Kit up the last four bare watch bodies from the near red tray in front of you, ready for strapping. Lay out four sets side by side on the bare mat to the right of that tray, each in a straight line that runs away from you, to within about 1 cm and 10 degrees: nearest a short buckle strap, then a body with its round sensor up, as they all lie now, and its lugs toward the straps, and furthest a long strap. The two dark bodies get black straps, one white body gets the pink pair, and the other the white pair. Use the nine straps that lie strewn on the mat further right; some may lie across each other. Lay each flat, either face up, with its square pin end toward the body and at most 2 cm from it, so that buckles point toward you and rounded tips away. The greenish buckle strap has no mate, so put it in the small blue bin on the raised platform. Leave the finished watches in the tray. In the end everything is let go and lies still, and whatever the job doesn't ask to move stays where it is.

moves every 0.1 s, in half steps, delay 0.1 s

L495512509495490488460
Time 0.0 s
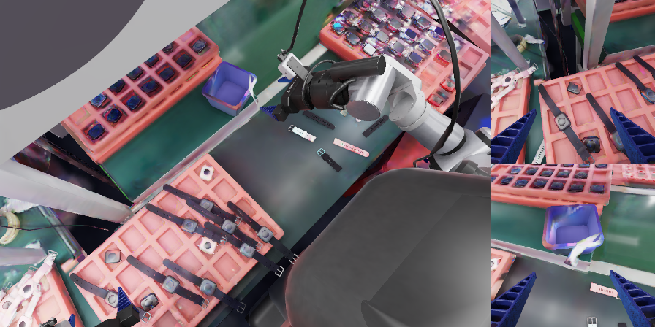C570 R516666361431561539550501587104e617634300 L420666230460560569587502550104e489637137

L488522519493480475460
L485522529493480475460
L485524526490478475472
L486524525490476475485
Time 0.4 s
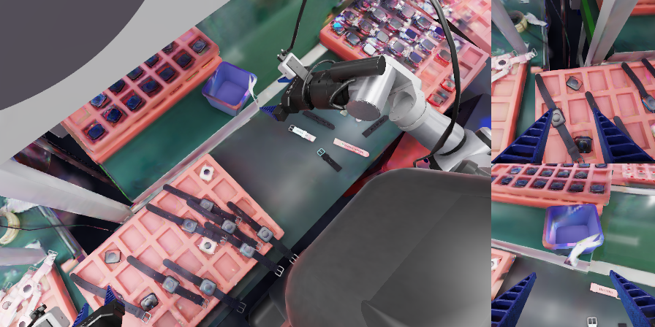C570 R516666361431561539550501587104e617634300 L418670233461571559578490562052e480640144

L486522528492476476500
L486524525490476478500
L485524526489474479500
L485524526489472479500
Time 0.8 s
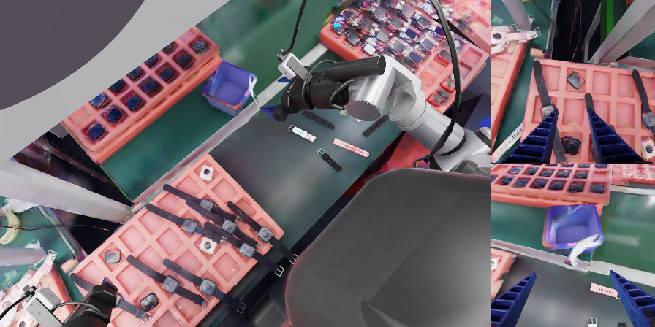C570 R516666361431561539550501587104e617634300 L415677238465583544559483579043e466643157

L486524528489472479500
L487526526489472479500e448486555
L487526526489472482500e449478551
L484526521486470485500
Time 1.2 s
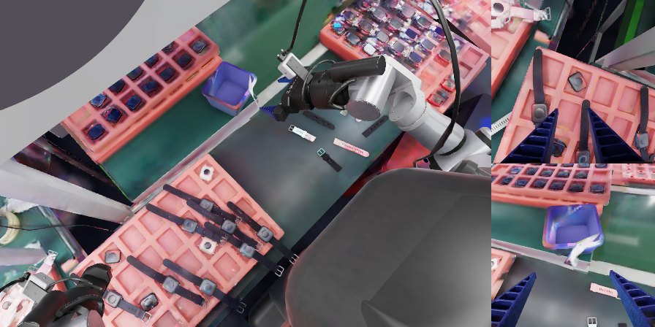C570 R516666361431561539550501587104e617634300 L412681243469590532540482590043e457642169

L484526524486470485500
L487526526486470485500e463478563
L489524525485470487500e464472556
L489514512490482494500
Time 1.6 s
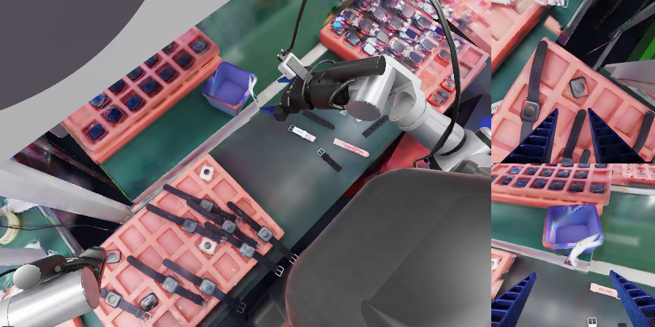C570 R516666361431561539550501587104e617634300 L409687247475596514514489598043e450639182

L492512512494484495500
L495516512493482493500
L495514514491484495500e478474528
L494510510493486496500e475470516
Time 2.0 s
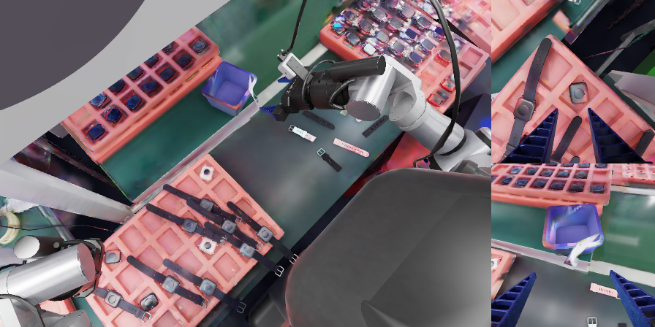C570 R516666361431561539550501587104e617634300 L408690250477597507503493600043e447636189

L490506505494490500500
L496506507496492499500
L498508509497492497500
L496508507497492497500e484478512
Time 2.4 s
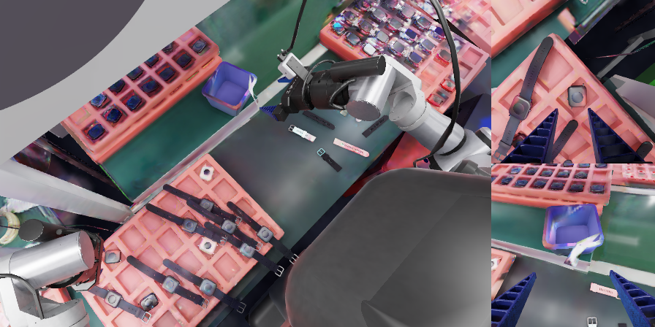C570 R516666361431561539550501587104e617634300 L407691251478598501494497600043e444632192

L498508506496492499500e482472511
L493502502494494500500
L497502503
hold
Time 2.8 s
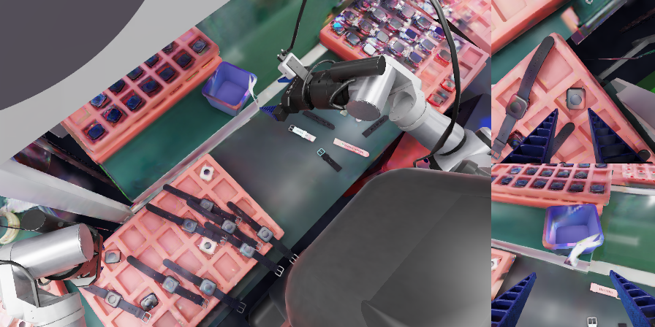C570 R516666361431561539550501587104e617634300 L406692252479598498490500599043e442629194

hold
L503500503
L503500503
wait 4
L502518504500502506500
L503538508499506513500
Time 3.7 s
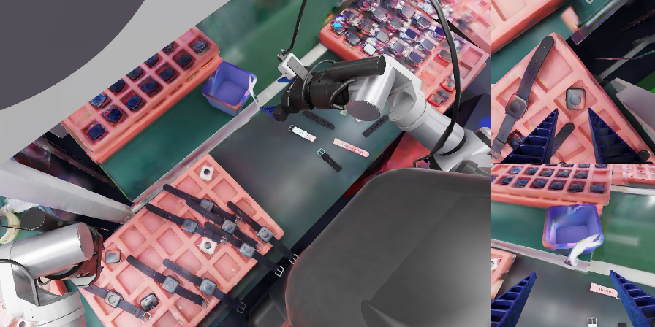C570 R516666361431561539550501587104e617634300 L406693252478598498490500599043e443630195

L509552502498504509500
L504552498499502504500
L500540494e501502496
L501532493e497498497
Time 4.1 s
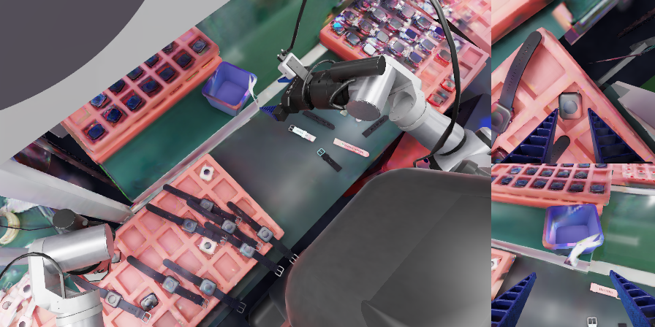C570 R516666361431561539550501587104e617634300 L407703254473596499493499600043e445633194

L495516493
L496508496
L494504498499500501460
L497504497499500501460
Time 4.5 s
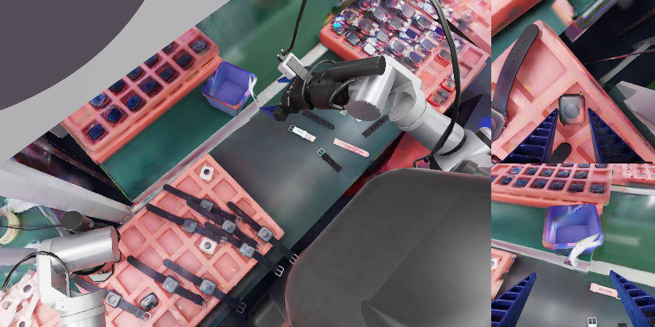C570 R516666361431561539550501587104e617634300 L407705253473596499493500600040e445633194

L499502499500500500464
L499502499500498500464
L499502499500498500464
L500484497
L500466497
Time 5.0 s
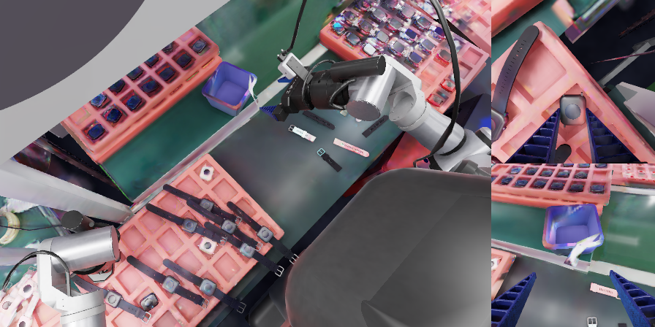C570 R516666361431561539550501587104e617634300 L407705253473596498493500600036e445633194

L500450497
L500446497
L512452492e479472481
L522458487e480472474
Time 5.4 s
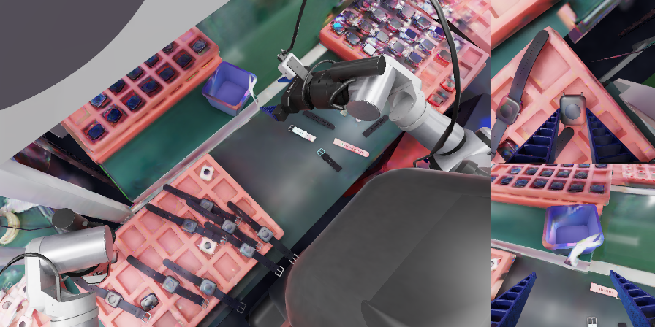C570 R516666361431561539550501587104e617634300 L409696252473596498492500600036e443630193

L531470480
L540480479
L542486473
L541484475e487476470
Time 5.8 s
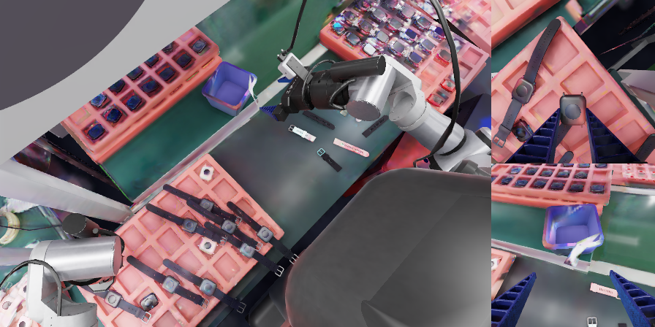C570 R516666361431561539550501587104e617634300 L416691249473596498492500600036e441627187

L537486477e483468471
L527488481
L525492487
L513496488e488474489
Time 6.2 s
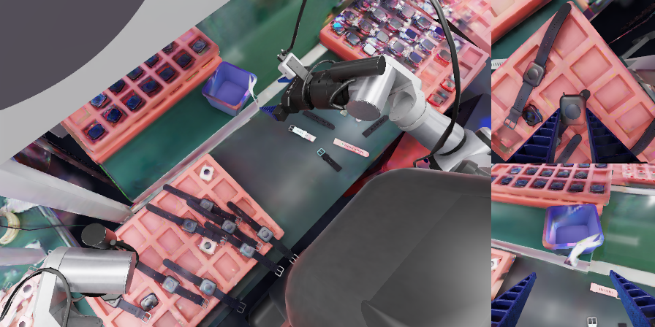C570 R516666361431561539550501587104e617634300 L424688245473596499492499600036e439623182

L509496490e482464490
L508492491
L512494492
L509496492
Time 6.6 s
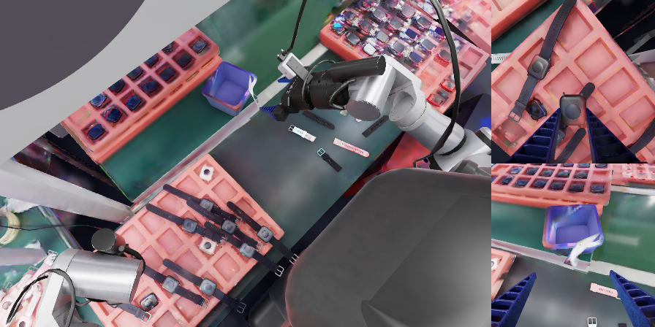C570 R516666361431561539550501587104e617634300 L426688243473596499492499600036e437620181

L508498491e487470497
L507496493e484462497
L501492493
L505496494
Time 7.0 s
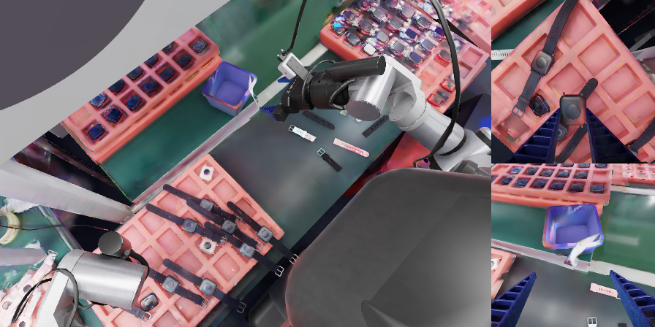C570 R516666361431561539550501587104e617634300 L428687242473596498492500600036e435616180

L504498496
L501500496e494482500
L498500496e494482500
L496496499
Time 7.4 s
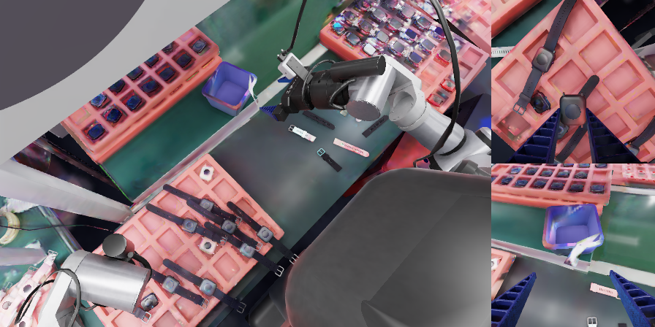C570 R516666361431561539550501587104e617634300 L429687242473596498492500600036e435614180

hold
hold
L508502515503502500490e500502508
L538512563511508494490e501510535
L584522625522520487490e504520573
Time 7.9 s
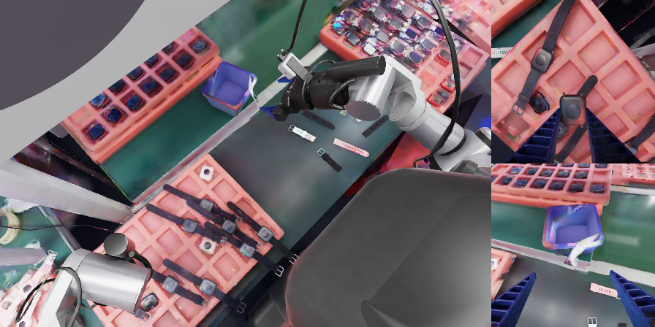C570 R516666361431561539550501587104e617634300 L432688247474597502495496600036e435615185

L629524671529528486490e512522607
L670518694533536484490e524516636
L708508696533546484490e539502652
L728500671529552488490e556488660
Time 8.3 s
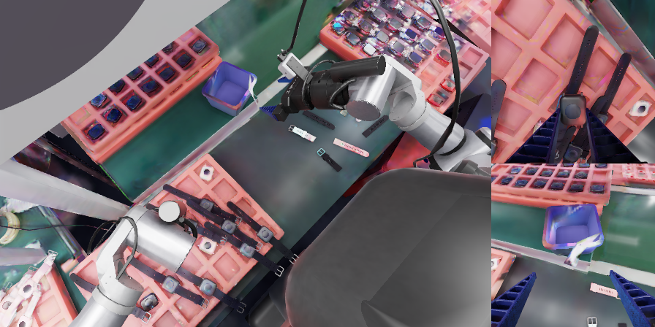C570 R516666361431561539550501587104e617634300 L461692280488596526514476596036e439617205

L737498636525554493490e573474653
L728502596523554499490e584464637
L699508556519552503490e587460612
L660516525514546505490e582462586
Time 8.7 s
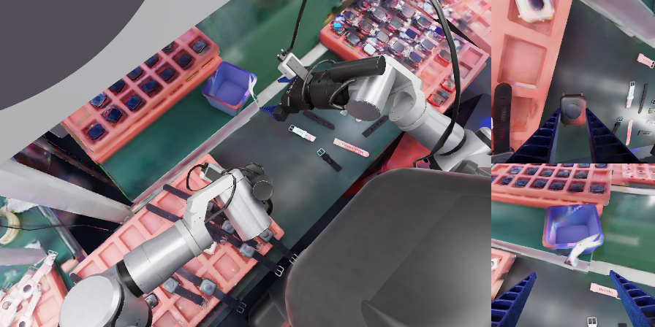C570 R516666361431561539550501587104e617634300 L510691306508589544546457578036e453613234

L610518509510534506490e566470558
L560514502505520507490e542482534
L520506502502508504490e518490513
hold
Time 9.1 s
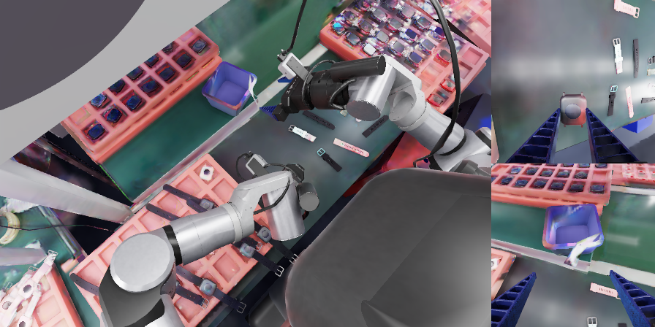C570 R516666361431561539550501587104e617634300 L530694308515587547562455564036e465608246

hold
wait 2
L499518499
L500536500
L500550497
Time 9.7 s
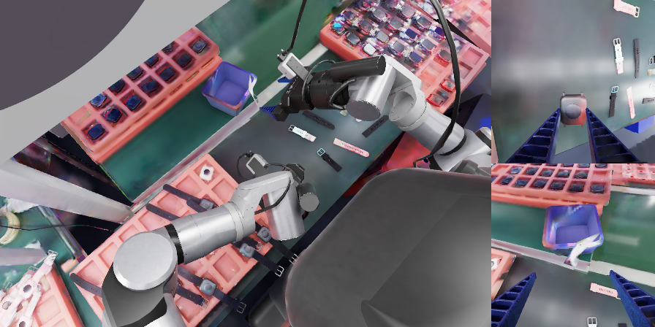C570 R516666361431561539550501587104e617634300 L530696309515587548563455563036e466609246

L500552497
L499552499
L500552497
L500542497
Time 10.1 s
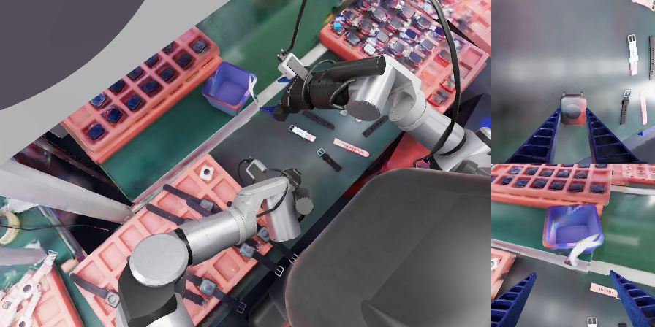C570 R516666361431561539550501587104e617634300 L530706309515587548563455563036e468615245

L500532497
L500518500e502526489
L500514500e501524487
L501506499500498497514
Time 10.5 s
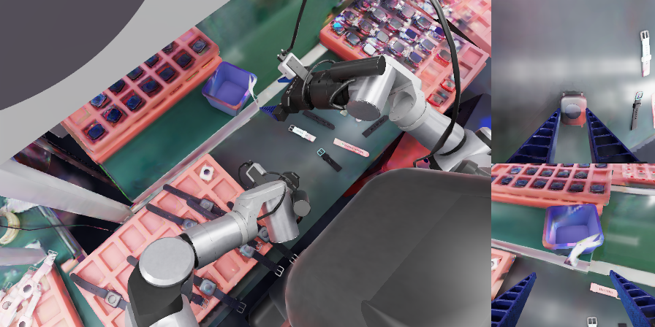C570 R516666361431561539550501587104e617634300 L530712308514587547563455563036e470619244

L500502500500500500508
L501500501500500500506
hold
hold
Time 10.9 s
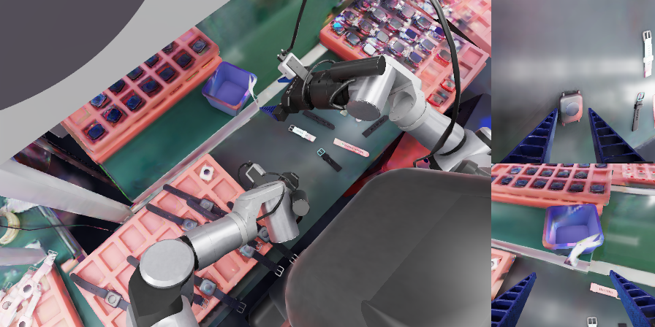C570 R516666361431561539550501587104e617634300 L530713308515587547563455563044e470621243

hold
L501482499
L501464499
L497452503
L497450503
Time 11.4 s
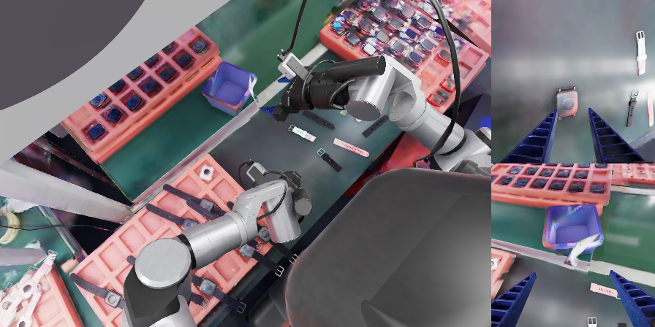C570 R516666361431561539550501587104e617634300 L531708308515587547563455564044e469618243

L499450501
L499450501
L497450503
L497450503
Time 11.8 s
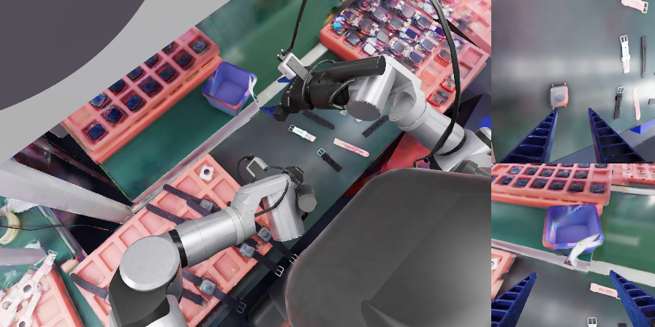C570 R516666361431561539550501587104e617634300 L530698308515587547563455564044e466613245

L499470501
L499490501
hold
hold
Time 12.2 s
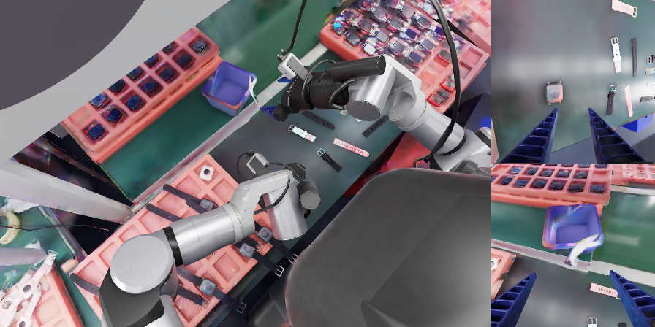C570 R516666361431561539550501587104e617634300 L531693308515587547563455563044e464610244

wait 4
L491498498499496499500e491502495
L469494496494484492500e475512480
L439490491491468484500e452526457
L405490480486454480500e437538433
L376496462480446477500e428544409
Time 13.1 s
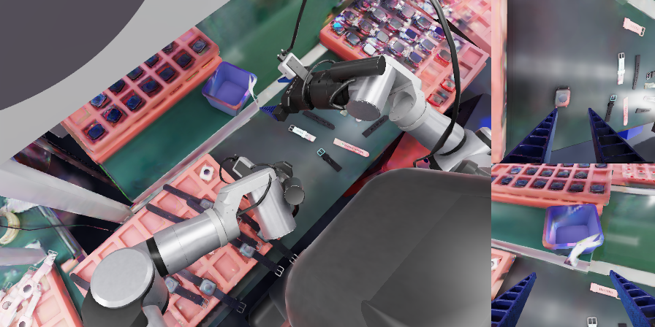C570 R516666361431561539550501587104e617634300 L520691307513588545548455575044e458613238

L348502439477438477500e425546385
L323508410475432480500e430542362
L313514376474430485500e440534345
L311516345471432490500e454518336
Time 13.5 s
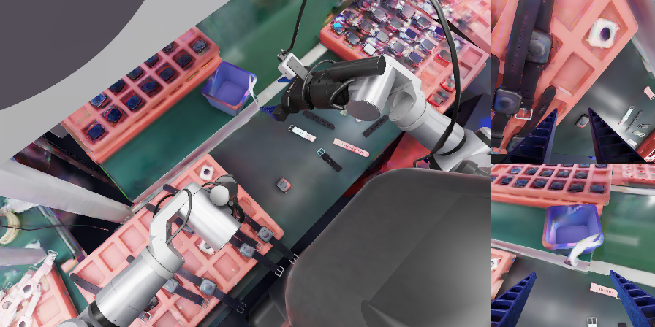C570 R516666361431561539550501587104e617634300 L486692292507594534502466594044e444620214

L322512318469438496500e469500336
L343502304468444503500e484484344
L370492304468452509500e496470363
L397482318469462510500e505460384
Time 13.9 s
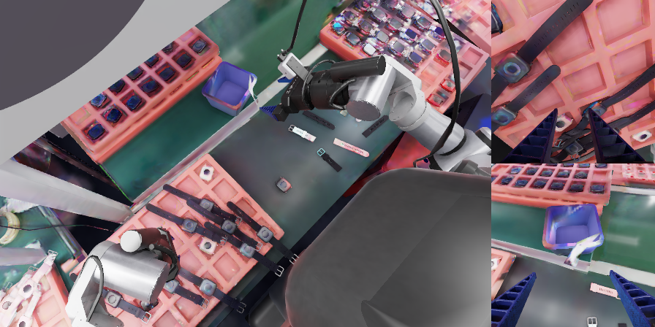C570 R516666361431561539550501587104e617634300 L450693253496599512460487591044e437619182

L423476346474472511500e506458409
L449476385481480510500e508464434
L475486432488488505500e506478463
L491496474496496502500e502492486
